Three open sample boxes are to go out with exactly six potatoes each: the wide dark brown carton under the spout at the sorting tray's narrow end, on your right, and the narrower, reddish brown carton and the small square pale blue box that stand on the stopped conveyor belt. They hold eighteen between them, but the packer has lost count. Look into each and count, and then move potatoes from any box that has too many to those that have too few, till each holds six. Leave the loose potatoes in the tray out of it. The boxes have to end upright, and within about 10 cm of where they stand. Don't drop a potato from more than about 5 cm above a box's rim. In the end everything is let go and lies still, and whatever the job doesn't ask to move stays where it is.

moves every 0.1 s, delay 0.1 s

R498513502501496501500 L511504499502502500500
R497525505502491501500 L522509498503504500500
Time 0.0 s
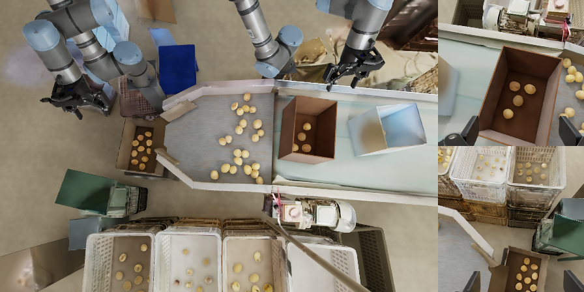C579 R382708313505590456401498485088 L601705343505588454401499486088

R493551510504482502500 L545518495506507500500
R490573515506474503500 L564525493509510500500
R488592519507468503500 L581532491511513499500
R486604521508463504500 L593537490513515499500
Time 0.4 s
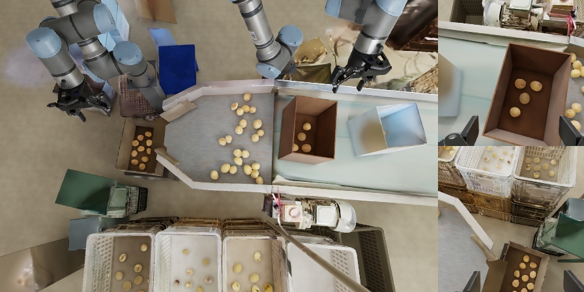C579 R380721316509591460405496470088 L612710342503591458400499492088

R485612523509461504500 L600541490514516499500
R484616524509460504500 L604542490514516499500
R484618525509459504500 L605543490515517499500
R483618525509459504500 L606543490515517499500
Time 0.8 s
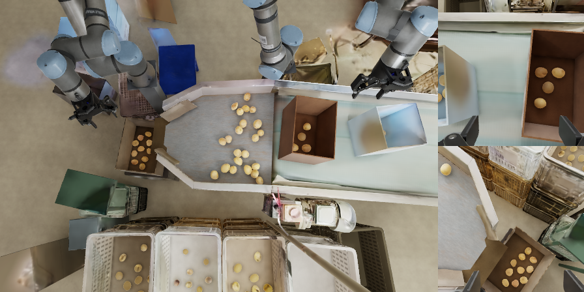C579 R377747321517594471420496441088 L636719340498595469400500505088

R483618526509459504500 L607544490515517499500
R483618526509459504500 L607544490515517499500
R483618526510458504500 L607544489515517499500
R483618527510458504500 L607544489515517500500
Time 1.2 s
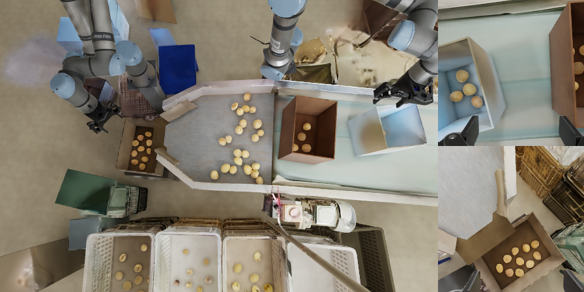C579 R372776326520597485444498417088 L661730339495598482402499519088

R483618527510458504500 L604542490514516500500
R483618527510459504500 L600541490514516500500
R483618527510459504500 L584535492512513500500
R482618527509459505500 L569529493510511500500
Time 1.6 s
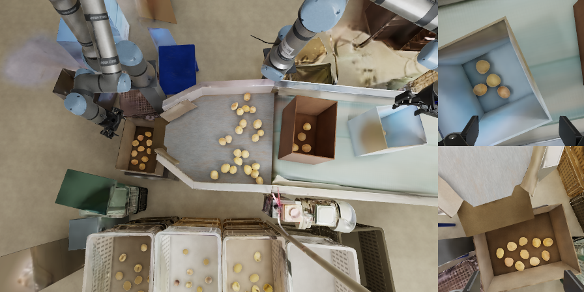C579 R368804331519598500476504403088 L686739336494600494405496532088

R482615527509460505500 L547520496507507500500
R482612526509460505500 L529513497504504500500
R485595523508466504500 L516507499502502500500
R488579519507472503500 L508504500
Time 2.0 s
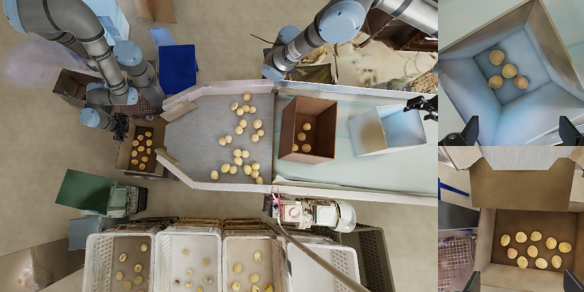C579 R364831337513598512509511401088 L697744336494600500407494537088

R491553514505481502500 L504502500
R494533508503489501500 L502501500
R497518504501494501500
R498509502500497500500
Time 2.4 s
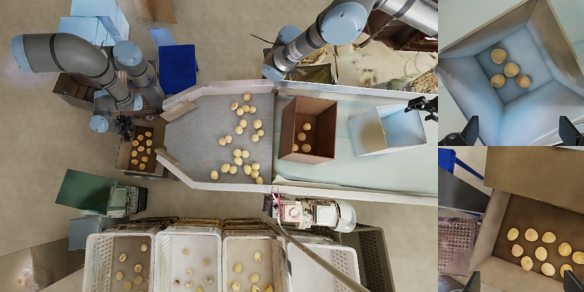C579 R362843340509598518523515404088 L698744336494600500407494537088

R499504501
R499502501
hold
hold
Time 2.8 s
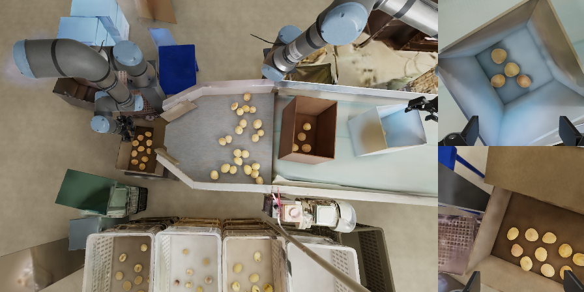C579 R362845340509598517525515404088 L698744336494600501407494537088

hold
hold
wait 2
R499510501500500500478
R497521502500500500478
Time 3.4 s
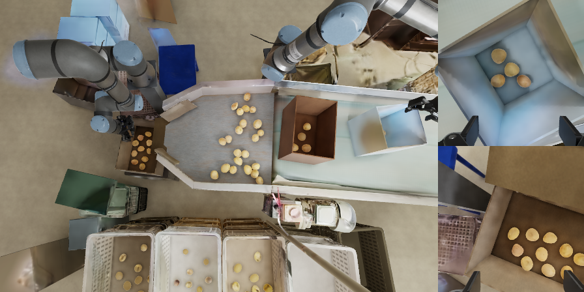C579 R362845340509598518525515404088 L698744336494600501407494537088

R493543504500499500478
R489562506
R485579507500498500492
R483591509
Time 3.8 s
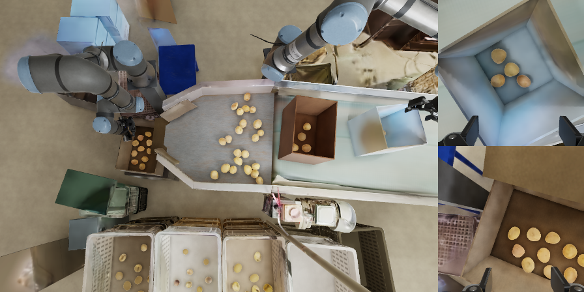C579 R360855341509598518525515404065 L698744336494600500407494537088

R482599511
R481603512
R481606513500498500500
R481607514
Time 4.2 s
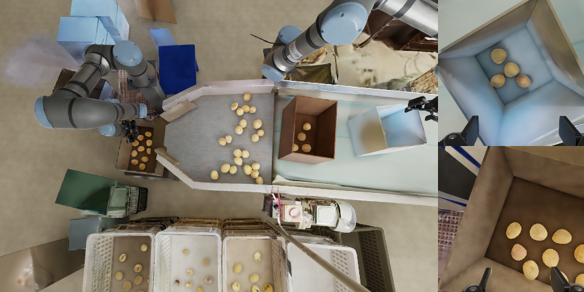C579 R355879343509598518526515405065 L698744336494600500407494537088

R482603513
R482599513500498500500
R485582511
R488567509
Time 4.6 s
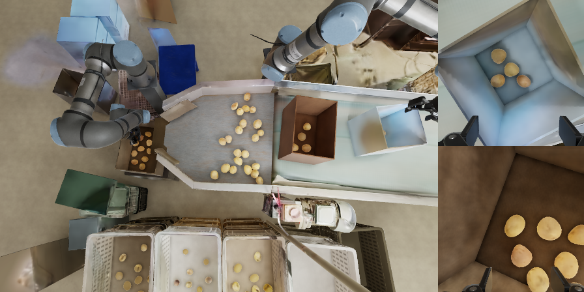C579 R351903346508598518527516405065 L698744336494600500407494537088

R492545506
R495528503
R498516502
R499508500
